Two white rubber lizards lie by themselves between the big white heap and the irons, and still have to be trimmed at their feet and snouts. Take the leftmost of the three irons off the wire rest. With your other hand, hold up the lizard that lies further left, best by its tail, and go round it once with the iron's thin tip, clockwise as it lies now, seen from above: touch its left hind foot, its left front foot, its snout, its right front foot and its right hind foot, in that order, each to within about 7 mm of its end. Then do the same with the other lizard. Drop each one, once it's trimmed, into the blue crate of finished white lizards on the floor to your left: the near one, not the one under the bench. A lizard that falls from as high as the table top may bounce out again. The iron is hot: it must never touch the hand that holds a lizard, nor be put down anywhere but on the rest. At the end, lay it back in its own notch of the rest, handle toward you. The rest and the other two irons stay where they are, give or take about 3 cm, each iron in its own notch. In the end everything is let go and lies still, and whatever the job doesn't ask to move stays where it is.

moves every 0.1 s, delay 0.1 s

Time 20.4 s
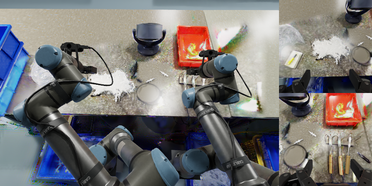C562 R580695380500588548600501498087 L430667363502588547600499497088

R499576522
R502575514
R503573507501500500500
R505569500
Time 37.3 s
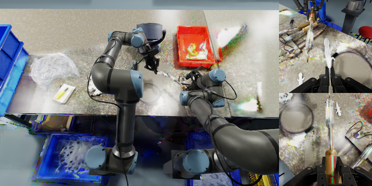C562 R577742380474592528572499569029 L529742413544571445422500438006

R498496500500492501490
R499498500500496500490
hold
hold
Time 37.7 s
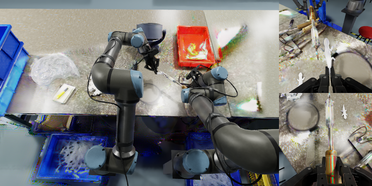C562 R576741380471592525565500576029 L529742413544571445422500438006

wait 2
R497499501
R496499502
R496499503
R497499503
R497500502
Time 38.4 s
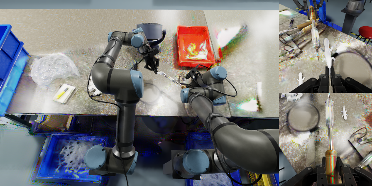C562 R575740381471592525565500576029 L529742413544571445422500438006

R498500502
R498500500
hold
R498500498
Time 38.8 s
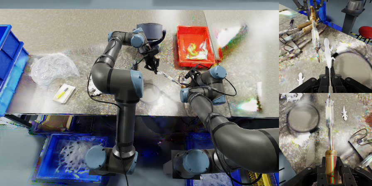C562 R574740381471592525565500576029 L529742413544571445422500438006

R498500498
R498500498
R498500499
R499500499
